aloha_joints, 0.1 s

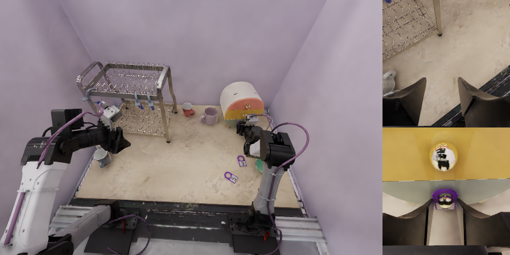R joints -8 127 54 67 -13 0, 545 -335 61, 99 10 -10, 10 -99 -2, 39. L joints 4 57 76 -62 31 25, 238 244 307, 66 -47 -58, -58 -81 1, 55. Camera -91 -47 801, 63 4 -78, 4 -100 -1
[0.067, 0.989, 1.334, -1.081, 0.545, 0.432, 0.62, -0.132, 2.214, 0.948, 1.166, -0.231, 0.001, 0.44]

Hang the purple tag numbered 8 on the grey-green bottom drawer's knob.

[0.067, 0.989, 1.334, -1.081, 0.545, 0.432, 0.62, -0.132, 2.227, 0.955, 1.176, -0.230, 0.002, 0.31]
